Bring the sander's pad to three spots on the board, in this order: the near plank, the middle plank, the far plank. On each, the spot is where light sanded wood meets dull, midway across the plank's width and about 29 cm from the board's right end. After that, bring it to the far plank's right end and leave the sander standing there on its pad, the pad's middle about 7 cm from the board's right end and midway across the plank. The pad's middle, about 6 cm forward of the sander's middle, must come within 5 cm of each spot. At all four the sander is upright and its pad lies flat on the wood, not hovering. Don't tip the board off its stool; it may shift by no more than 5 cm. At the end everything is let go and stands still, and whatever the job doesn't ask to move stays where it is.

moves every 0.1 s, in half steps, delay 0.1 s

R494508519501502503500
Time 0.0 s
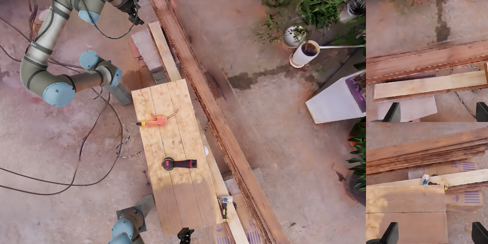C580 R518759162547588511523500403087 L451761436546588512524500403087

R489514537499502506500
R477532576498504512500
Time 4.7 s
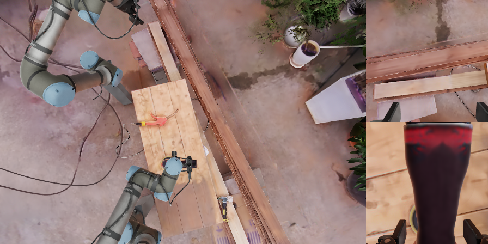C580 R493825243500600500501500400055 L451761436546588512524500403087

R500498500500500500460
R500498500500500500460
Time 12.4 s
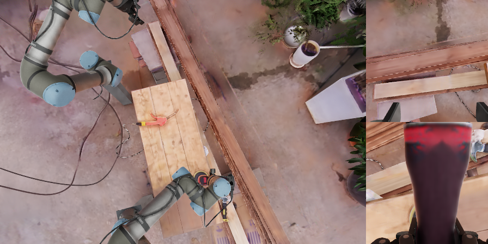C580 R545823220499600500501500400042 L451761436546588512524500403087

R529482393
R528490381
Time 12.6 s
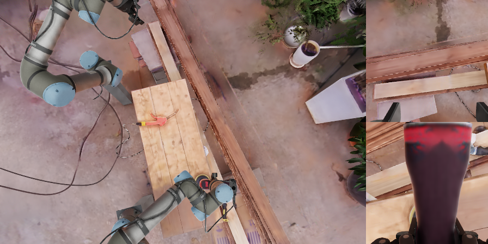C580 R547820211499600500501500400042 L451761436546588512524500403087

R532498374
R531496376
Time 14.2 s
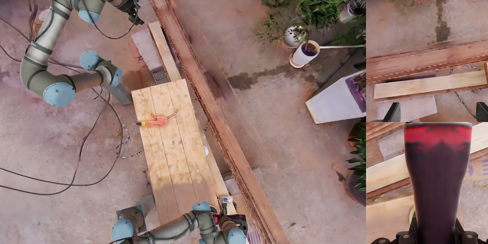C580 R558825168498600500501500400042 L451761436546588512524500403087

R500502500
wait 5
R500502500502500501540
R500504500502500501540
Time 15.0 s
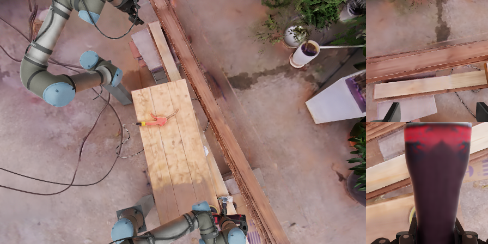C580 R558825168498600500501500400042 L451761436546588512524500403087

R500502500502500501540
R500500500500500500539
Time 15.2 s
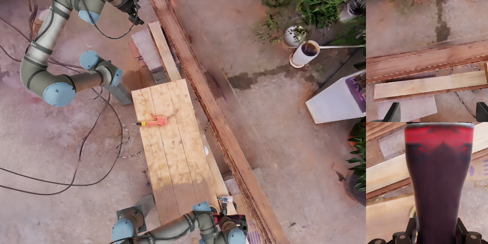C580 R558825168498600501501501400054 L451761436546588512524500403087

R500492500500500500526
R500488500500500500513
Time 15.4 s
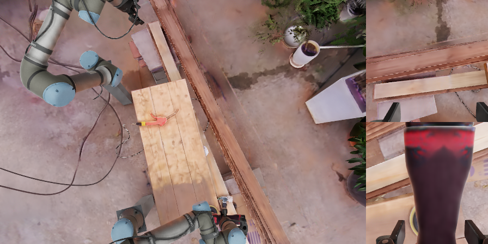C580 R558825168498600501501501400080 L451761436546588512524500403087

R502458501
R502434501
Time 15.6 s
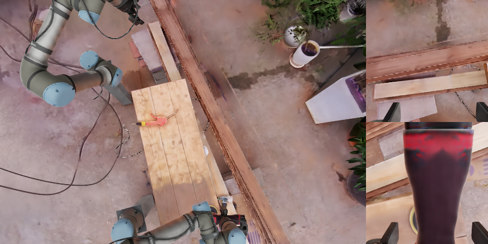C580 R558824168497600501501501400087 L451761436546588512524500403087

R504398500
R503384499
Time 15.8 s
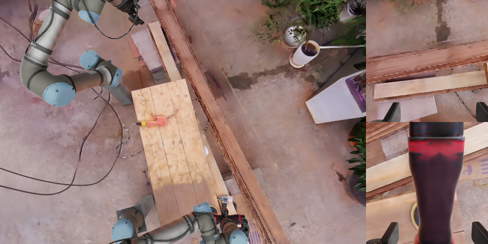C580 R558816168497600501501501400087 L451761436546588512524500403087

R504382500
R502394501
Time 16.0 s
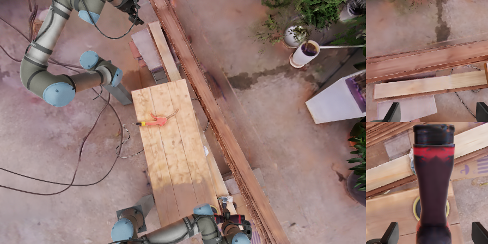C580 R558805168498600501501501400087 L451761436546588512524500403087

R502426501
R500446500
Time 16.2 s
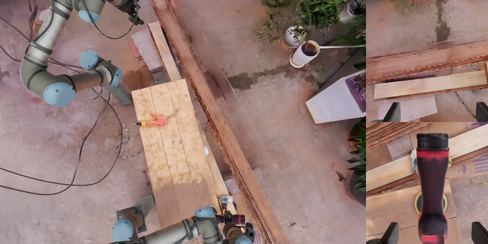C580 R558799168498600501501501400087 L451761436546588512524500403087

R500476500
R500486500
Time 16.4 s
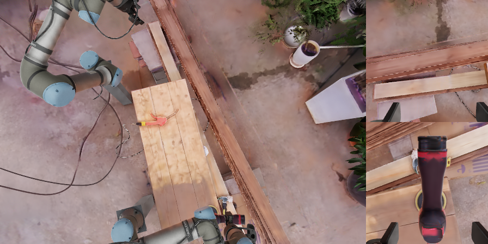C580 R558795168498600501501501400087 L451761436546588512524500403087

R500496500
R500496500
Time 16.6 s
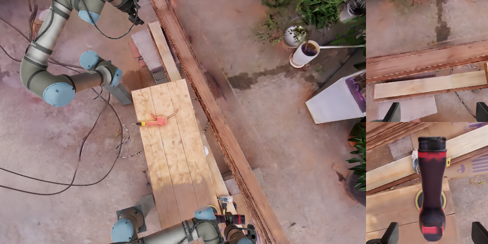C580 R558794168498600501501501400087 L451761436546588512524500403087

hold
hold
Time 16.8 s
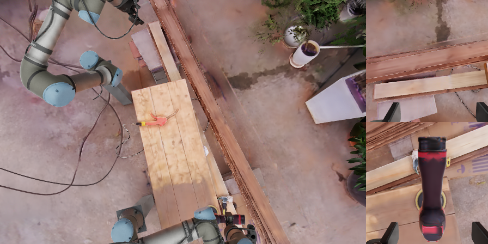C580 R558794168498600501501501400087 L451761436546588512524500403087

hold
hold
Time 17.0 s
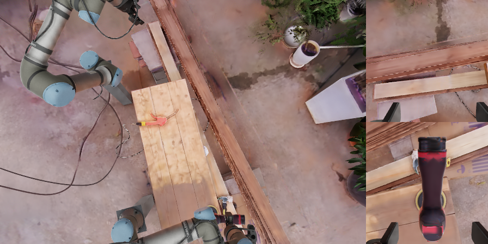C580 R558794168498600501501501400087 L451761436546588512524500403087

hold
hold
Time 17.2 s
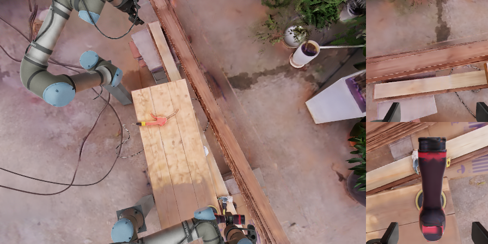C580 R558794168498600501501501400087 L451761436546588512524500403087

hold
hold
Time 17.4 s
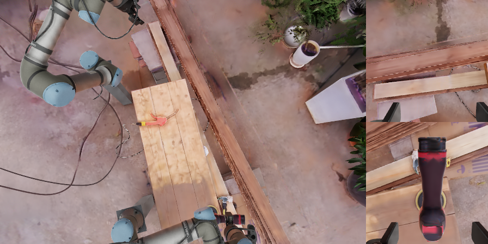C580 R558794168498600501501501400087 L451761436546588512524500403087

hold
hold
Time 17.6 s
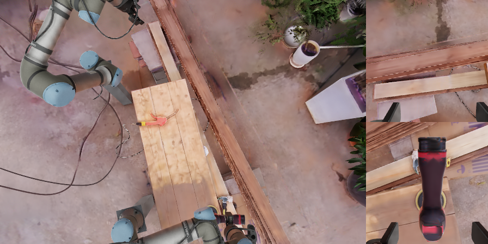C580 R558794168498600501501501400087 L451761436546588512524500403087

done
